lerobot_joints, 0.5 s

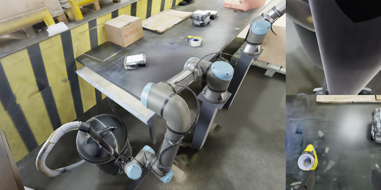R joints -73 -54 -110 -78 83 15, 372 -388 428, 50 1 -87, 1 -100 -1, 88. L joints 2 -168 -79 -27 55 86, 269 990 -331, 60 -5 -80, 7 -99 12, 35. Camera -184 1078 753, 54 -44 -72, -72 -69 -12
{"right_j1.pos": -72.9, "right_j2.pos": -53.9, "right_j3.pos": -110.4, "right_j4.pos": -78.3, "right_j5.pos": 83.4, "right_j6.pos": 14.7, "right_grip.pos": 100, "left_j1.pos": 1.9, "left_j2.pos": -168.3, "left_j3.pos": -79.2, "left_j4.pos": -26.7, "left_j5.pos": 54.5, "left_j6.pos": 86.4, "left_grip.pos": 40}

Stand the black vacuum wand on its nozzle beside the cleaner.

{"right_j1.pos": -72.9, "right_j2.pos": -53.9, "right_j3.pos": -110.4, "right_j4.pos": -78.3, "right_j5.pos": 83.4, "right_j6.pos": 14.7, "right_grip.pos": 100, "left_j1.pos": 3.2, "left_j2.pos": -170.7, "left_j3.pos": -81.0, "left_j4.pos": -21.7, "left_j5.pos": 50.7, "left_j6.pos": 89.0, "left_grip.pos": 0}
